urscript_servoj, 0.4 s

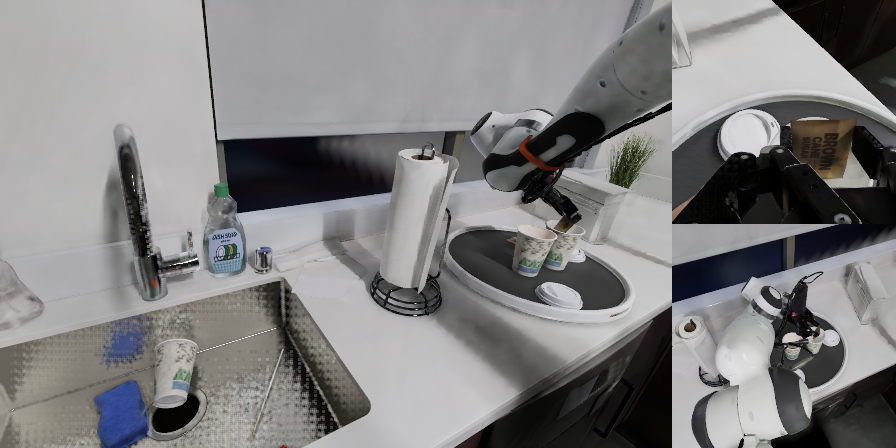R joints 12 42 -29 -83 -33 105 -64, 616 -290 166, -34 -71 -61, -91 42 1, 47. Camera 125 554 450, 85 -35 -40, -37 -93 5
servoj([0.2127, 0.7294, -0.5005, -1.4550, -0.5803, 1.8359, -1.1134])
rq_move(111)

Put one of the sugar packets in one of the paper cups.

servoj([0.2163, 0.7291, -0.5031, -1.4953, -0.5902, 1.8746, -1.0908])
